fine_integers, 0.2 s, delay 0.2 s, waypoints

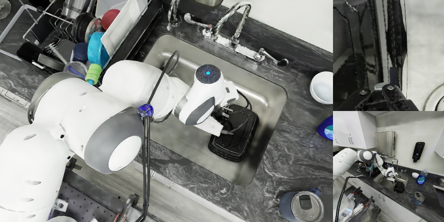R 602 -234 -98, 0 -21 -98, 0 98 -21, 47. Camera 255 -222 943, 26 15 -95, 48 -88 0
60189,-23408,-9846,-55,31238,-3319,4706

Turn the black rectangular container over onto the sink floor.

60586,-22050,-11046,-168,31265,-3292,4681
